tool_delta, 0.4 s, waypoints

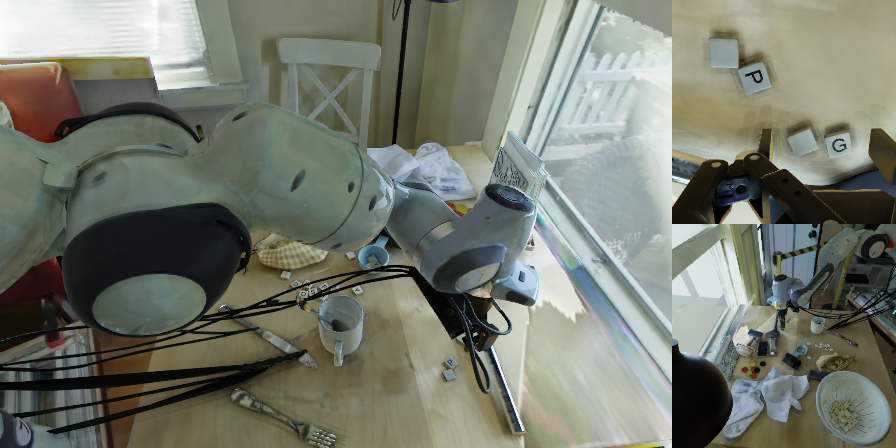R 229 677 409, 0 100 0, -35 0 94, 73. Camera 694, -1 68 73, 100 2 0

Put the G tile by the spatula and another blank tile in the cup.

R495500505499500500501
